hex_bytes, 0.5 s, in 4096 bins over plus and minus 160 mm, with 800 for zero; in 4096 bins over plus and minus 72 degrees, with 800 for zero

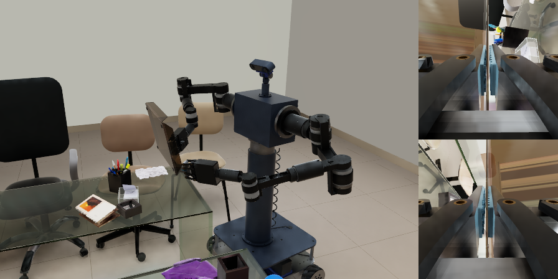R -197 659 1611, -31 11 -94, -17 -98 -6, 3. L -140 658 1451, -84 11 53, 17 98 6, 3. Base. Camera 860, 0 34 94, 100 0 0

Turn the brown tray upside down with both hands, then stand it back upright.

83C6EA71E8FF800941FFF8E89197F97007F96C1FFF800800800
